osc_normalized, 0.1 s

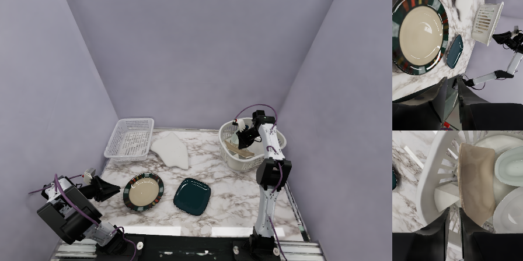R 471 -276 187, 26 49 -84, 77 -62 -12, 16. L 198 349 167, 63 -62 -46, 33 -32 89, 19. Camera -127 -23 902, 71 1 -71, 3 -100 2

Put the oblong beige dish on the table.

[0.019, -0.003, -0.010, -0.009, -0.011, 0.011, 0.64, 0.000, 0.000, 0.000, 0.000, 0.000, 0.000, 0.60]
